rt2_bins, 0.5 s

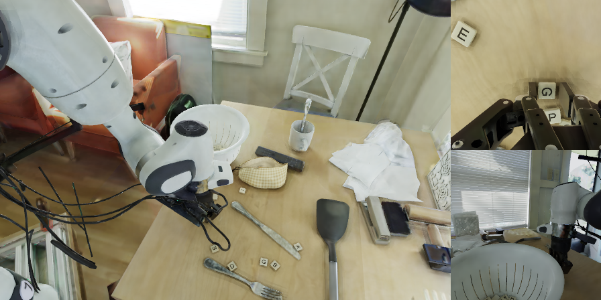R 462 47 13, -1 0 -100, -44 90 0, 30. Camera 328 -348 688, 35 63 -70, 87 -50 -2

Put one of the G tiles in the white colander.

0 128 128 128 129 127 127 255
